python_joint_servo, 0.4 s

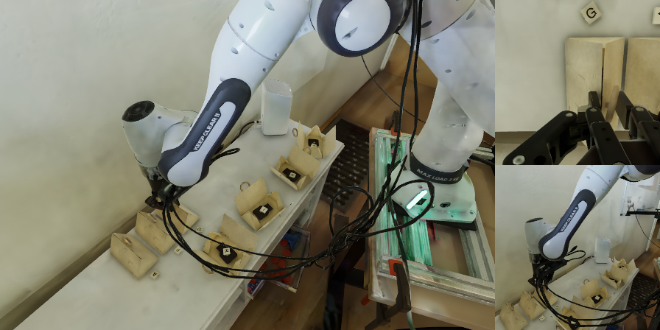R joints 13 52 5 -93 -7 144 42, 644 199 74, 0 0 -100, 35 94 0, 23. Camera 298 571 764, 19 -64 -75, -96 -29 0
arm.servo_j([0.220, 0.906, 0.080, -1.625, -0.117, 2.518, 0.738])
arm.gripper.move(0.023)

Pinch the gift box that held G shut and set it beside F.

arm.servo_j([0.213, 0.872, 0.087, -1.641, -0.111, 2.492, 0.731])
arm.gripper.move(0.054)
